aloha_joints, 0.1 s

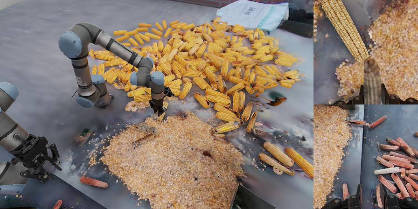R joints -72 -53 -112 -78 80 16, 369 -374 424, 48 -2 -88, -3 -100 1, 33. L joints -80 -96 -114 -61 90 -60, 500 259 134, 0 0 -100, 94 -34 0, 29. Camera 833 -496 1114, -28 62 -73, 91 41 0
[-1.397, -1.668, -1.985, -1.059, 1.568, -1.048, 0.33, -1.265, -0.918, -1.962, -1.360, 1.404, 0.286, 0.38]

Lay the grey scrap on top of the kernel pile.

[-1.512, -1.860, -1.809, -1.043, 1.568, -1.374, 0.00, -1.265, -0.918, -1.962, -1.360, 1.404, 0.286, 0.38]
